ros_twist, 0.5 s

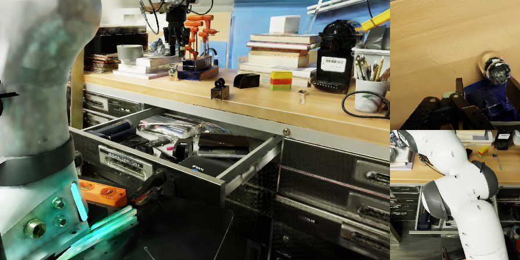R 751 130 450, 0 -1 -100, 48 88 -1, 53. Camera -294 -398 584, 86 37 -35, 40 -92 0

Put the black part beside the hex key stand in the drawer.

twist: {linear: {x: -0.072, y: -0.106, z: 0.006}, angular: {x: 0.00, y: 0.01, z: -0.48}}
gripper: {position: 0.052}
